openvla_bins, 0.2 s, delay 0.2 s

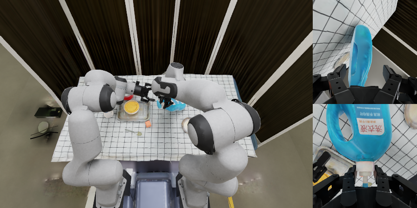R 44 4 1095, -19 63 76, 59 69 -42, 32. L -8 -65 1184, 96 25 16, 29 -89 -36, 70. Camera 1114, 0 -52 -85

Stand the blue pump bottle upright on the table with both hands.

128 128 128 128 128 128 0 149 133 132 130 126 128 210
